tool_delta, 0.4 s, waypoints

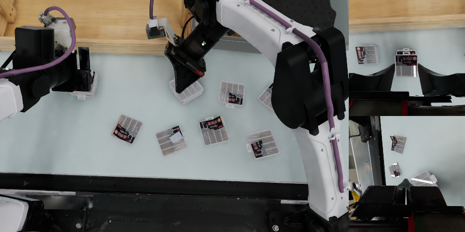R 4 628 321, -63 66 -40, 3 54 84, 0. L -254 640 353, 7 76 65, 100 -3 -8, 66. Camera 708, -1 93 36, 100 1 0

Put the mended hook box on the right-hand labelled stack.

R499500501502501502500 L503502514496507501486
